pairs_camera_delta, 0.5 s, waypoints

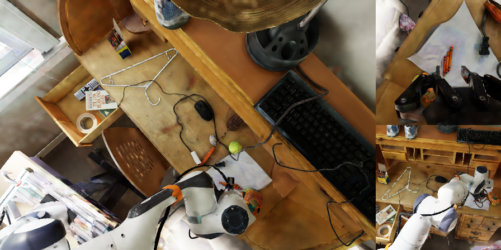R 175 283 805, 16 14 98, 11 -99 12, 46. Camera 1091, 0 -8 -100

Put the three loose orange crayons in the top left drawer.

position x=+28 y=+8 z=+82 rotation rx=+2.1 ry=-0.2 rz=+1.5 grip=+1
